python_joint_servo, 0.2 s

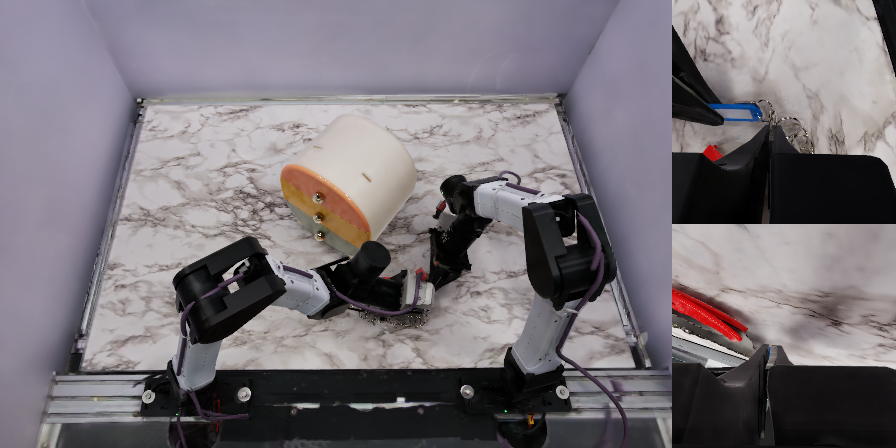R joints 14 107 62 -53 -24 19, 219 -166 24, -24 36 -90, -16 -93 -33, 4. L joints -61 111 48 35 32 22, 161 -135 41, -9 -91 -40, -98 14 -10, 4. Camera -164 38 965, 49 0 -87, -1 -100 0
right.servo_j([0.237, 1.871, 1.078, -0.931, -0.418, 0.331])
right.gripper.move(0.004)
left.servo_j([-1.059, 1.938, 0.833, 0.618, 0.559, 0.377])
left.gripper.move(0.004)

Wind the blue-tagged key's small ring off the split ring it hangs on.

right.servo_j([0.237, 1.870, 1.077, -0.927, -0.412, 0.321])
right.gripper.move(0.000)
left.servo_j([-1.056, 1.977, 0.821, 0.718, 0.595, 0.319])
left.gripper.move(0.001)
